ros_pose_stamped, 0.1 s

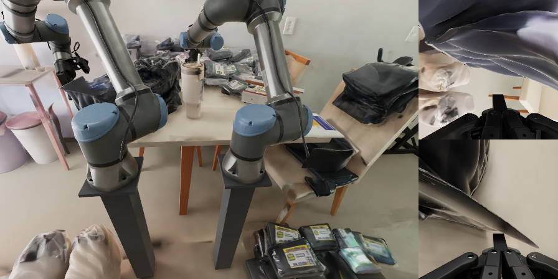R 733 -15 109, -2 53 -84, 97 20 10, 0. L 372 472 115, -76 -30 -58, -60 -3 80, 0. Camera -474 -13 497, 80 -13 -59, -12 -99 6
right_pose: {position: {x: 0.7328, y: -0.0149, z: 0.1089}, orientation: {x: -0.594, y: -0.754, z: -0.211, w: 0.182}}
right_gripper: {position: 0.0000}
left_pose: {position: {x: 0.3724, y: 0.4724, z: 0.1151}, orientation: {x: 0.682, y: -0.570, z: -0.219, w: 0.402}}
left_gripper: {position: 0.0000}

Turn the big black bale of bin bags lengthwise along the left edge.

right_pose: {position: {x: 0.7356, y: -0.0102, z: 0.1099}, orientation: {x: -0.589, y: -0.758, z: -0.214, w: 0.181}}
right_gripper: {position: 0.0004}
left_pose: {position: {x: 0.3691, y: 0.4698, z: 0.1150}, orientation: {x: 0.683, y: -0.566, z: -0.215, w: 0.408}}
left_gripper: {position: 0.0001}
